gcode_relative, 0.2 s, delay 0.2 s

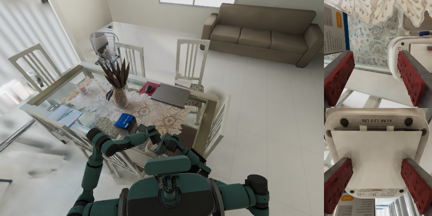R 421 39 70, 23 45 -86, -88 47 1, 45. L 473 98 180, 40 15 -91, -44 -83 -33, 40. Camera -90 20 1130, 65 -4 -76, -10 -99 -3

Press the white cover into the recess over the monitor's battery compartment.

T1 G91 G1 X1.9 Y1.2 Z0.8 A0.0 B0.0 C0.0 S44.7
T2 G91 G1 X0.0 Y0.0 Z0.0 A0.0 B0.0 C0.0 S39.9
